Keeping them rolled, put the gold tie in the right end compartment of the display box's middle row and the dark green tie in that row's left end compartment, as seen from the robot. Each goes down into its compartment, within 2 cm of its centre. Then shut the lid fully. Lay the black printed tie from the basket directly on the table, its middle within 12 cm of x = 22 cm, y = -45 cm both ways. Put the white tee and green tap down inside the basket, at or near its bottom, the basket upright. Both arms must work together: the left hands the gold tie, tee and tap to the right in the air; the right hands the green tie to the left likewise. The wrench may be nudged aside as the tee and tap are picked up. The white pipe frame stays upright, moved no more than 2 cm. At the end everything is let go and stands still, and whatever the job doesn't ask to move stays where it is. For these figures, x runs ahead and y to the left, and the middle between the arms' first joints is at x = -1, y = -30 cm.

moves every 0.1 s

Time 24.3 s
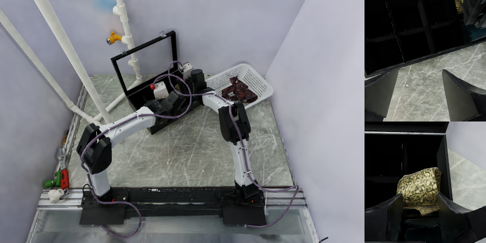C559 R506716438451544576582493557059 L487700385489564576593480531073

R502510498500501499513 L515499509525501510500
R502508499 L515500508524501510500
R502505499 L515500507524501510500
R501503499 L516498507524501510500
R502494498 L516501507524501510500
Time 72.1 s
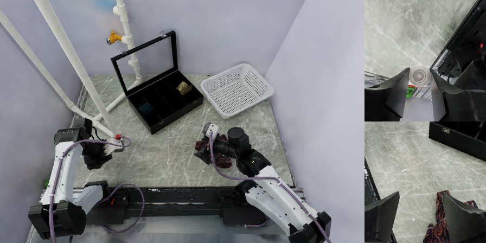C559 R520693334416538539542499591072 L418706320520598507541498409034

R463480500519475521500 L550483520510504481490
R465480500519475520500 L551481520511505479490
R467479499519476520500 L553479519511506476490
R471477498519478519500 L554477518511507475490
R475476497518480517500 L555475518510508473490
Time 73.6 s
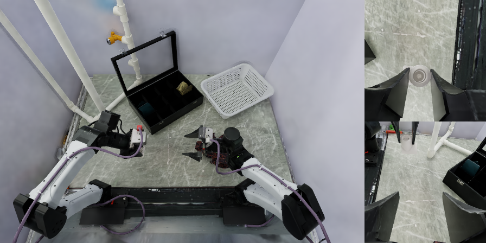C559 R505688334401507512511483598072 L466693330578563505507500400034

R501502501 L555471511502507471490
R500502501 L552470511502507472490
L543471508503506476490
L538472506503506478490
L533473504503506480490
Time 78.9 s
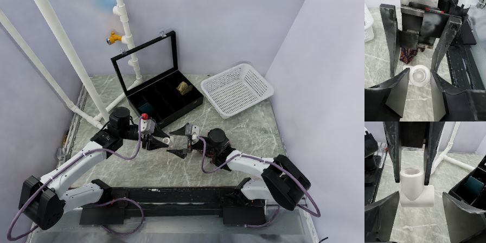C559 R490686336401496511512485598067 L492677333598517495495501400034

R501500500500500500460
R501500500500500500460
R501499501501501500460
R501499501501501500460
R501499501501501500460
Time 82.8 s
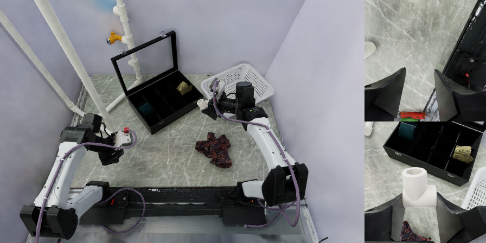C559 R530677376422541548551495586047 L435701326544589514535497406048

R537516519489509492490 L451510491495491521500
R537516519490508493490 L449511489494491520500
R536515518491506494490 L450511486493492518500
R535513519492506495490 L451511484492493516500
R534512519492506496490 L453511482491494515500
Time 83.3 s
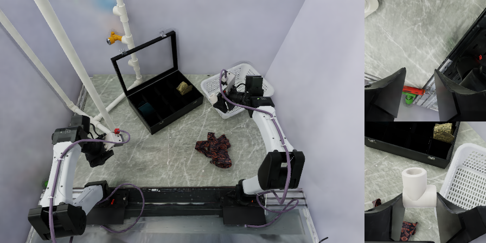C559 R544681386432550553560497580047 L418704324524596515548502412048

R534512518493505496490 L454512481490495514500
R534511518493505496490 L454512480489495514500
R534511518493505496490 L453512479489495514500
R534512518492506496490 L454511479489495514500
R533512518492506497490 L454511480489495513500
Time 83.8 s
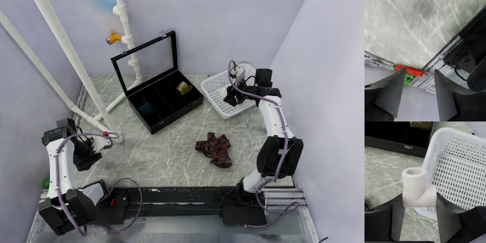C559 R558684396440556557567497574047 L402707319509599507557501418048

R534512518492506497490 L455511483490497513500
R534512518492506497490 L454511485490498513500
R534512518492506497490 L454514486489501512500
R533512517492506497490 L455515486489502511500
R533513516492506497490 L454517486487505510500
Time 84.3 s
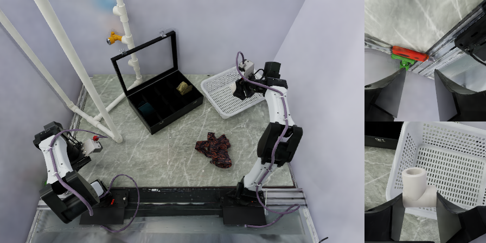C559 R572687406448561559573496568047 L387712315499600495560497420048

R533514516491507497490 L454518486487506509500
R530516518489507496490 L455518486486507509500
R528518519488508495490 L455517486486508509500
R524522520485508494490 L456517486486508509500
R523526518483509494490 L456517485486508509500
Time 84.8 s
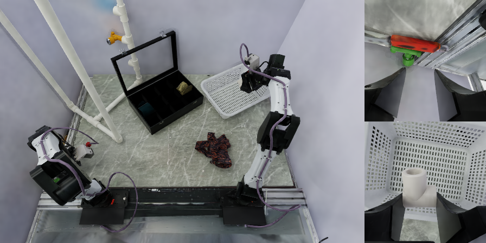C559 R584691418458568560578494562047 L372719311493598481556488418048

R520530516482509494490 L456516485486507509500
R516534512482509495490 L456516484485507508500
R510540504483508496490 L461513485486506508500
R506543500484507498490 L465509487488506508500
R499545498487505499490 L475502491492505507500
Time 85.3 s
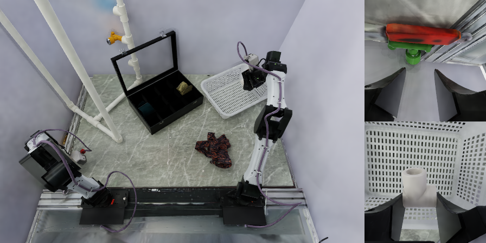C559 R591703426469579553583495556047 L360726308486594470552481417048

R496542500490503500490 L483497493494503506500
R494532500493502501490 L490496493495502504500
R494530501494502501490 L493496493495501503500
R495531500494502502490 L494496493496500503500
R495532500494502502490 L495496493496500503500
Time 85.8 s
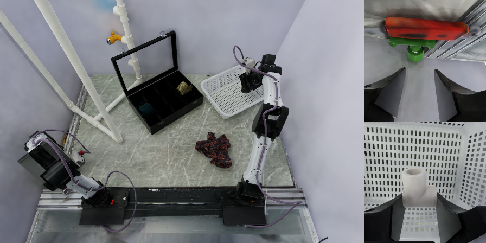C559 R591711429471581551583495555047 L357726308483593468550481416048

R494532498493501502490 L496496494497500502500
R494527496493501502490 L497497496
R494523496494501502490 L498498498
R493520496495501502490 L499499499
R494520496495501502490
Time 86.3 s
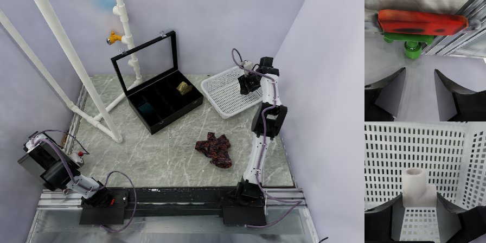C559 R592716430472582550583495555047 L356726306481592466550479416048

R494522496494501502490
R493524495494501502490
R493522495494501502490
R493518494494501502490
R494515494495501503490
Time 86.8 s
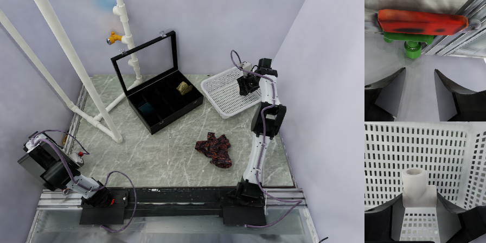C559 R591719431472582550583495555047 L356726306481592466550479416048

R494514493494501503490
R494513493495501503490
R494513492494501503490
R494511493495501503490
R495509493495501502490
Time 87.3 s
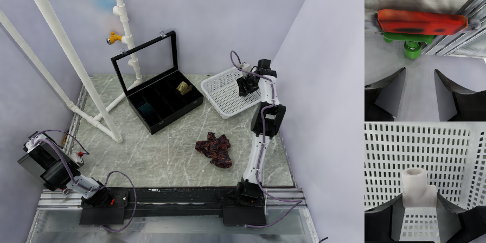C559 R591721430472583549584497554047 L356726306481592466550479416048

R495506494496500502490
R497503494497500501490
R498501496
R499500498
hold
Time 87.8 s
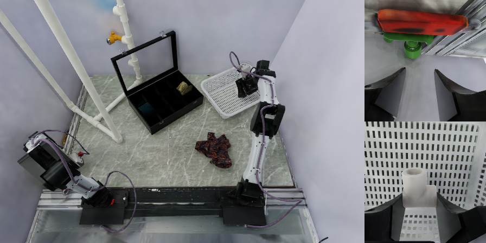C559 R590722429471584546584499554047 L356726306481592466550479416048

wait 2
R500498501
R500498501
R500497501
R500497501
R500498501
R500498501
R500497501
R500498501
R500498501
R500498501
R500498501
R500502502 L499506500
R500506503 L497512499501500500500
R500511504 L496520499501499499500
R500516506 L497526497
R500517506 L501527496500500497500
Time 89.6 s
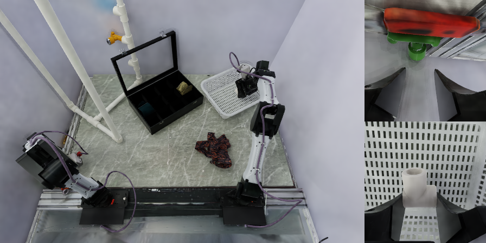C559 R590723429471584546584499554047 L354728307481593468552482416048

R500520506 L503525496500501497500
R500522506 L503521496
R501523505 L503520497499501497500
R501520505 L505518496498501497500
R501519504 L507517495498501497500
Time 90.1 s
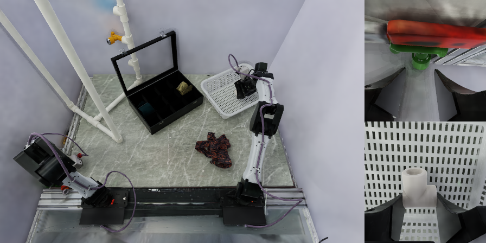C559 R590727430471584546584499554047 L352733307481593469551483416048

R501518505 L507516495498500497500
R501518505 L507516494498500497500
R501517504 L507517494498500497500
R500514503 L507516494498500497500
R500511502 L508514494497500496500
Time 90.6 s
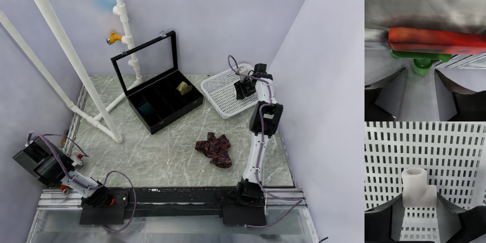C559 R590729431471584546584499554047 L352735307480593470552483416048

R500510502 L509512494497500496500
R500510502 L509511494497500496500
R501510501 L508509494498500497500
R501510501 L508509494498500497500
R500508500 L508508495498500497500
